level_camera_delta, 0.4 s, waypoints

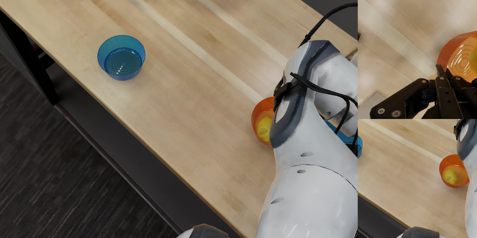R 278 932 392, -23 97 2, -97 -23 1, 4. Camera 1002, 0 92 40, 100 0 0

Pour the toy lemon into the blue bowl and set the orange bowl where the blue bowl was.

R495489496498501503496
